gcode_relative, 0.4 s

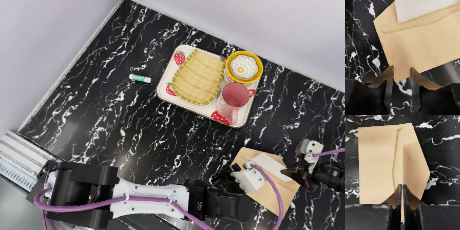R 354 -274 79, 1 75 -66, 98 -12 -13, 1. L 268 -153 50, 73 -38 -57, -46 -89 0, 26. Camera 148 1 766, 28 15 -95, 47 -88 0

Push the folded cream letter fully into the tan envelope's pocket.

T1 G91 G1 X1.2 Y1.5 Z1.9 A0.7 B-0.3 C-0.2 S0.0
T2 G91 G1 X0.0 Y0.0 Z0.0 A0.0 B0.0 C0.0 S21.8
